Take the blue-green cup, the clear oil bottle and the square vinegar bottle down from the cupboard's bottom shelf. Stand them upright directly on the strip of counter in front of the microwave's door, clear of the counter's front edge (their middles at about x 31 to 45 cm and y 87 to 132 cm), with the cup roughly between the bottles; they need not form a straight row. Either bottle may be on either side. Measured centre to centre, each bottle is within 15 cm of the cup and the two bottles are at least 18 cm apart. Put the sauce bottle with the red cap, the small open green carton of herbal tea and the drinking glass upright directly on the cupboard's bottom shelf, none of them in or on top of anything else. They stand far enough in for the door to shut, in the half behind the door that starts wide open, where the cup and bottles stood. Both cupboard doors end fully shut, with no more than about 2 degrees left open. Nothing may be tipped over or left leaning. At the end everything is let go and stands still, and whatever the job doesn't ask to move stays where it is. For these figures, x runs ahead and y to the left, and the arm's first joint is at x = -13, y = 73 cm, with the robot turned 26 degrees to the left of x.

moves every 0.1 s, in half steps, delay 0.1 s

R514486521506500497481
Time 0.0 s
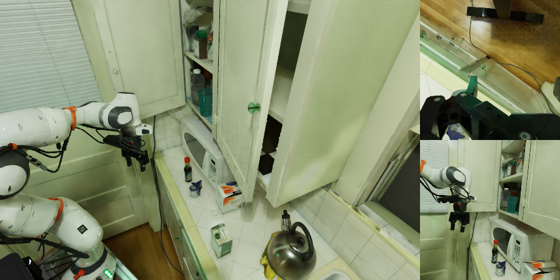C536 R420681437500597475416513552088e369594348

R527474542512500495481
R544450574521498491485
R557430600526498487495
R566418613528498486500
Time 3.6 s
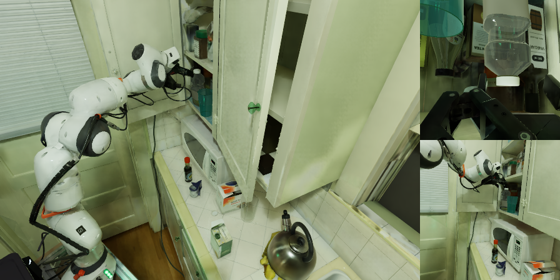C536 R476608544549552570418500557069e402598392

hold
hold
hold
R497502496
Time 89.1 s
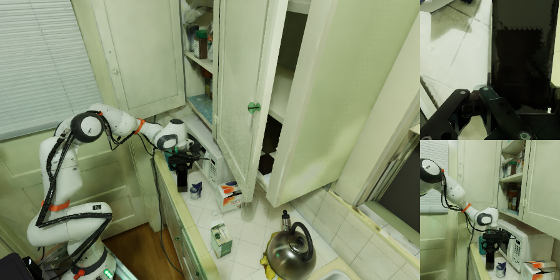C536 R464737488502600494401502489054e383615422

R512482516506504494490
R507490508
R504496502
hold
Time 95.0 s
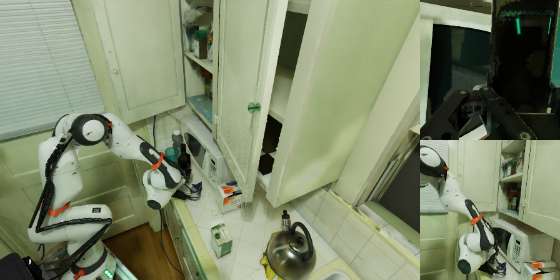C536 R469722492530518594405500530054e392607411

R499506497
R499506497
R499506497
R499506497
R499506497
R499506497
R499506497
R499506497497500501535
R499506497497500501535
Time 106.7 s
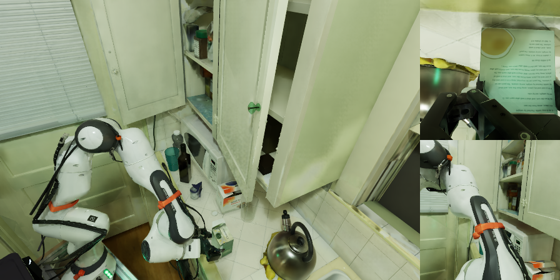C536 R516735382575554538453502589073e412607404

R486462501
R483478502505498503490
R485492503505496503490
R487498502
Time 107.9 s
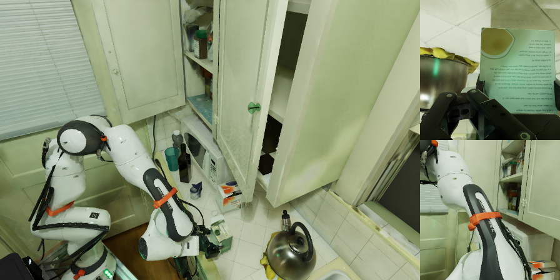C536 R515729383574554540452499588073e407601397

hold
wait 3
R491494516500492500490
R482486533500484500490
R473474558500480500490
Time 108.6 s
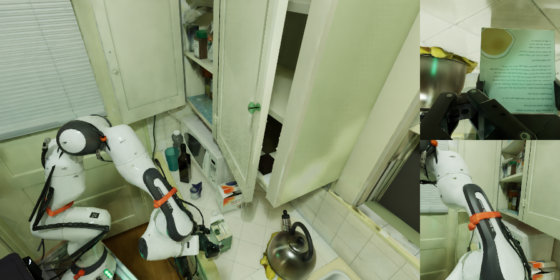C536 R514729383573554542451500587073e406601396

R469462574503480499490
R474468565504484500490
R473466567504490502490
R473462567504494505490
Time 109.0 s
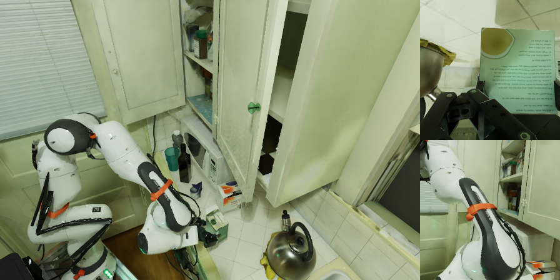C536 R510724393569553549442501581073e399598395

R472454573504496505490
R480462557
R482456558
R484450559500500500490
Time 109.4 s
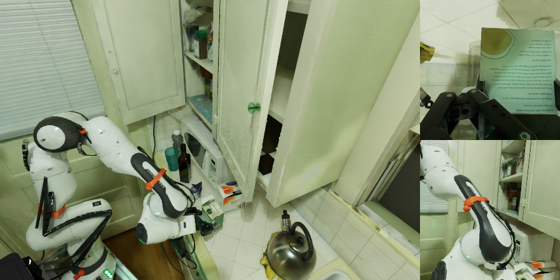C536 R505720403566553553439497579073e389598397

R481442569
R487450552
R487446557
R487442561501504498490
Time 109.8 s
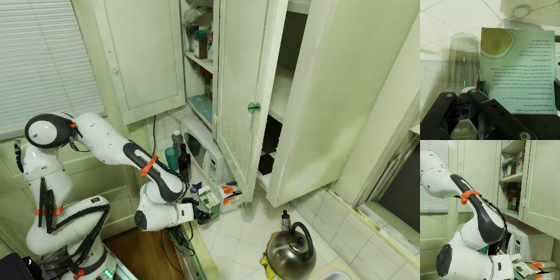C536 R501715413564555554437497577073e378600401

R484436571
R490446556
R490442561504502497490
R490438568505502496490
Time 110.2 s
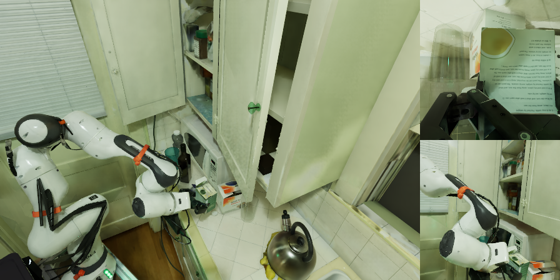C536 R498710422563556555436497577073e367603402

R487432577506502497490
R492442564
R492440569
R492438573504502497490
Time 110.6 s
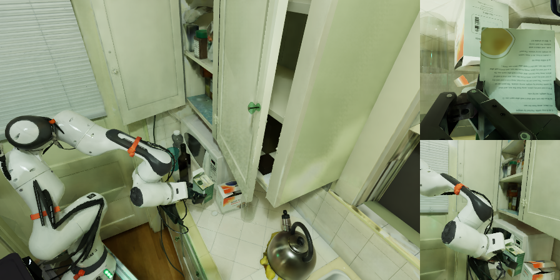C536 R494705430562555556435496576073e359605401

R490432586
R493442571503500499490
R492440573
R491438575503498499490e463520501
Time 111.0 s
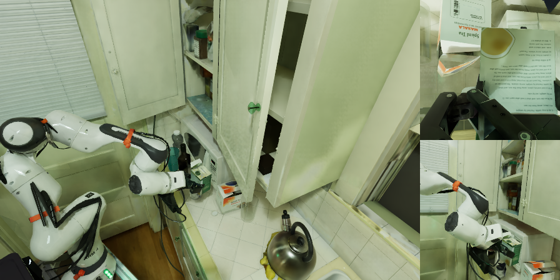C536 R491698441562555557434496575073e353607399

R490432586e464518499
R493442571
R486430588504498497490
R481420606503496499490
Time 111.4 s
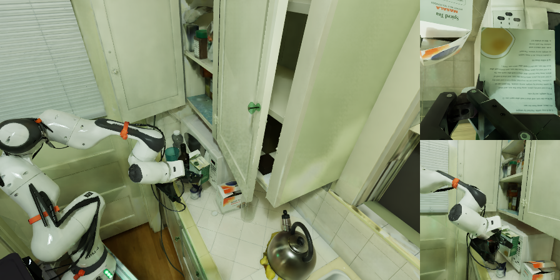C536 R489691450560554558433496574073e349608398

R480404625
R477392638503494499490e492498489
R479390643503494499490e505494491
R482394643502494501490
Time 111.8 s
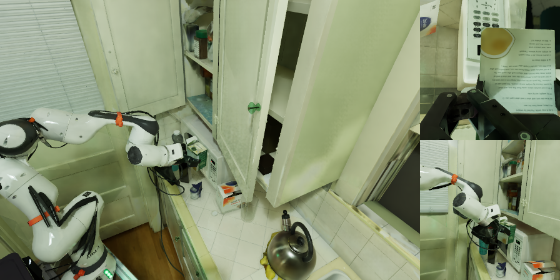C536 R486678466558555560430497571073e348607395

R484398639504494502490
R484400639504494502490
R482400638505492503490
R479398639505492503490
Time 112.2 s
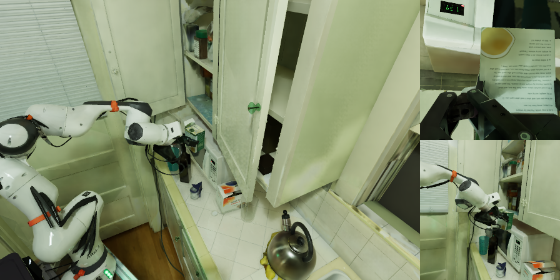C536 R483664484556556562427499568073e349606395

R481400644505492503490e522506535
R485402649505494503490e522514551
R492418641504494502490
R492436632503492504490
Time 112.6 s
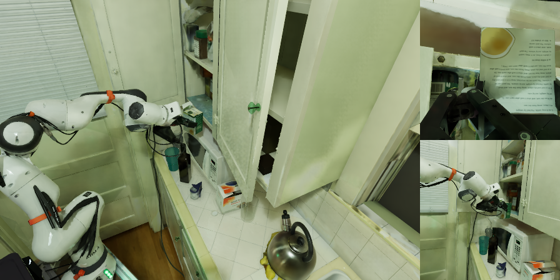C536 R481651499554554564424499565073e352606397

R493448621502492505490
R492468594502494505490
R494474595500494504490
R494480604500492504490
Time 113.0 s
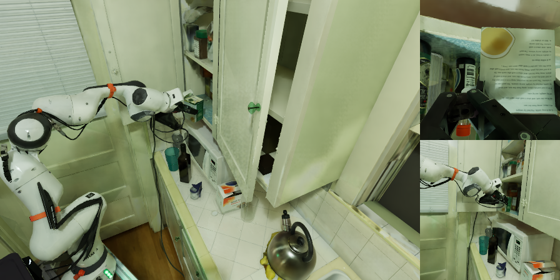C536 R482642512553553566423499563073e356607403

R494480615497492505490
R492490598497494505490
R500500600497494505490
R506514606498494504490
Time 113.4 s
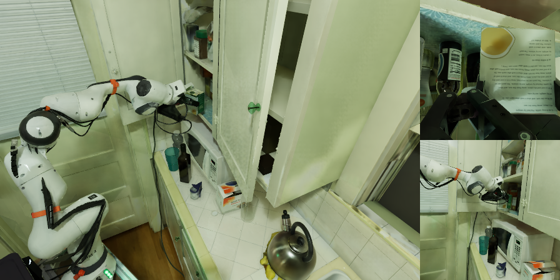C536 R483637523551553568421499561073e360609408

R511522618497492505490
R507526600497494505490
R511532602495492504490
R511536609495490504490
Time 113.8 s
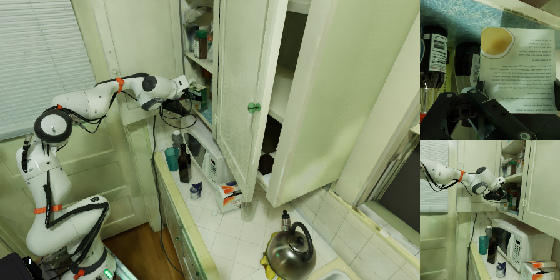C536 R487635534550551569419501558073e367613416

R510542610496488507490e563548564
R511546618496484507490e575550563
R511550622496480507490
R507550625496472507490
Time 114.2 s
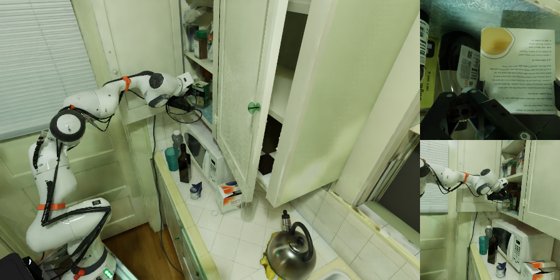C536 R490635545548551572416502554073e374616422

R502550622494468506490
R498550599496474507490
R494554590495476509490
R488560585495476509490
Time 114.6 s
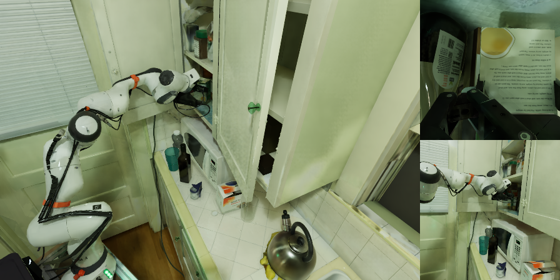C536 R493635557539551577410503544073e385621427

R484562576495480509490
R488570568495482509490
R488576560494486511490
R488580555496488511490
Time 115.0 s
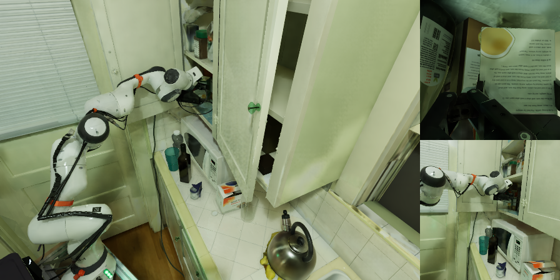C536 R492635563535551579408504538073e390624429

R489578549496490511490
R488580539496490511490
R486582531496490511490
R484582525496492511490
